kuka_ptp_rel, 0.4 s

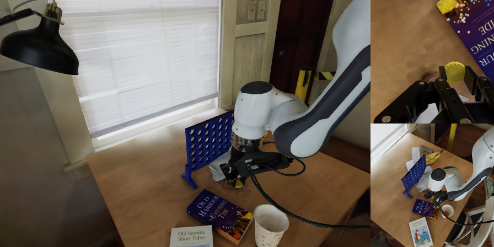R joints -17 17 16 -134 -25 154 71, 535 -1 101, 9 -9 -99, 77 64 1, 30. Camera 444 526 605, 41 -78 -47, -90 -43 -6

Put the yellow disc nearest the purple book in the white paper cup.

PTP_REL {A1 1.01, A2 -6.57, A3 3.94, A4 -4.96, A5 7.50, A6 -2.27, A7 -3.04}
GRIP(13.5)
